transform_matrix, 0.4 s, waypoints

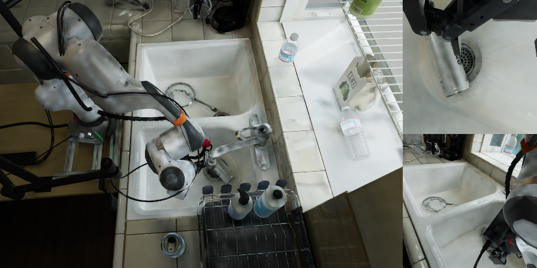R 416 -277 -61, 18 39 -90, -93 -23 -29, 87. Camera 418 -627 931, 4 45 -89, 100 -9 0
matrix: 0.319 -0.931 0.180 0.416 -0.890 -0.229 0.394 -0.277 -0.325 -0.286 -0.902 -0.061; gripper: 0.087

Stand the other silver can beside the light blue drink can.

matrix: 0.558 -0.747 0.363 0.510 -0.828 -0.529 0.184 -0.232 0.055 -0.403 -0.914 -0.137; gripper: 0.088
